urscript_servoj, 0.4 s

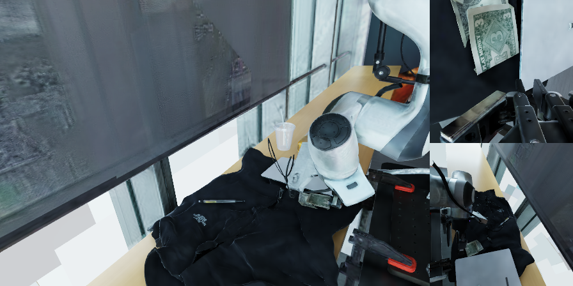R joints 3 35 1 -135 -72 140 -107, 414 -76 64, -2 -62 -78, 1 -78 62, 16. Camera 328 571 511, 58 -70 -41, -79 -61 -9
servoj([0.0596, 0.6091, 0.0092, -2.3556, -1.2621, 2.4404, -1.8747])
rq_move(208)

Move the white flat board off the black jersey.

servoj([0.0603, 0.6129, 0.0096, -2.3547, -1.2855, 2.4559, -1.8480])
rq_move(210)
